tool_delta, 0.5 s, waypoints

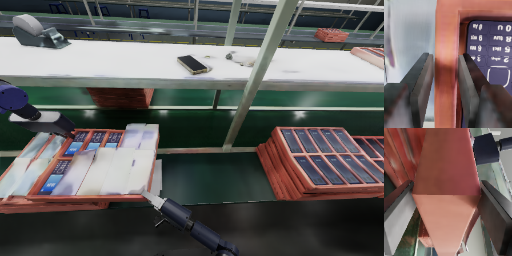R -131 553 162, -88 1 48, 0 -100 0, 45. L -522 526 401, -2 97 25, 100 1 3, 18. Camera 754, 4 74 67, 100 -5 0

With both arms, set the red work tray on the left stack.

R571500620500501500489 L498360501500500500487
